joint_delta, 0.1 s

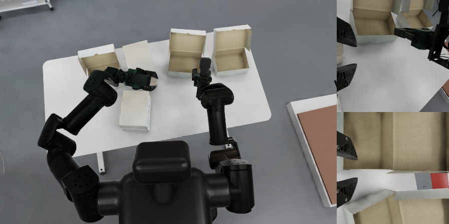R joints -21 -3 3 -99 -27 65 -29, 611 -224 76, 72 -11 -68, -16 -99 -1, 35. L joints -53 39 -56 -101 -3 21 -63, 513 17 183, 16 -61 -77, -88 27 -40, 34. Camera 4 -26 1320, 30 -1 -95, -7 -100 -1

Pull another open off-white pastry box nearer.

R481474531570468444490482 L500500500500500500500499
